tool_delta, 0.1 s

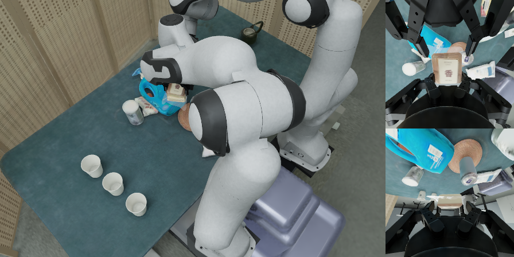R -43 894 776, -12 66 -74, 98 -3 -18, 85. L -53 906 713, 1 100 0, 98 -1 -21, 66. Camera 1121, 1 86 52, 100 -1 0

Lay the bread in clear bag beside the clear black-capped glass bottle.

R491503516502503500500 L500500500500500500499
